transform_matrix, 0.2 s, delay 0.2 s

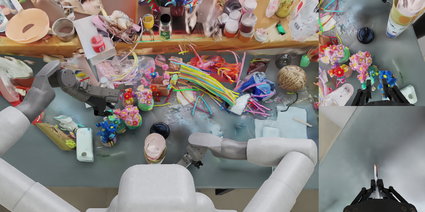R 263 -132 32, -1 0 -100, 74 67 0, 5. L 411 193 261, -9 -49 -87, -98 18 0, 22. Camera 21 5 1315, 36 0 -93, 1 -100 0
right matrix: -0.669 0.743 -0.008 0.263 0.743 0.669 0.003 -0.132 0.007 -0.004 -1.000 0.032; gripper: 0.005
left matrix: -0.151 -0.985 -0.088 0.411 -0.853 0.175 -0.492 0.193 0.500 0.001 -0.866 0.261; gripper: 0.022

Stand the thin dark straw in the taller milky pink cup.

right matrix: -0.579 0.805 -0.130 0.252 0.784 0.593 0.182 -0.106 0.224 0.003 -0.975 0.073; gripper: 0.000
